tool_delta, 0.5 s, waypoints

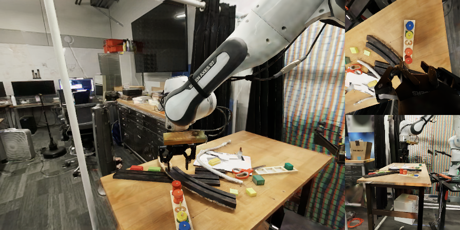R 14 360 580, 1 100 0, -99 1 -14, 63. Camera 508, 0 24 97, 100 2 0

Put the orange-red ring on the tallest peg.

R498502499500500500499
